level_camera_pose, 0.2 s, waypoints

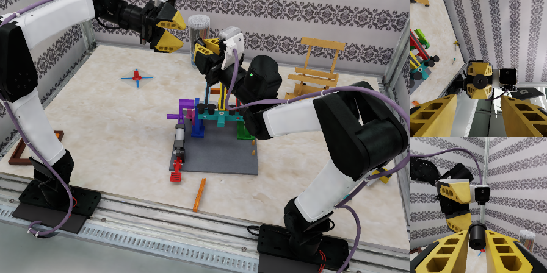R -9 422 729, -64 -32 70, 75 -6 66, 17. L -62 408 754, 93 24 -27, 17 -95 -26, 51. Camera 755, 0 70 71, 100 1 0
R498605432436468570575494566017 L485602438593524473517405474051

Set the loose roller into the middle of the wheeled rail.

R498606433436469570575495566000 L487603438593524473517405474046
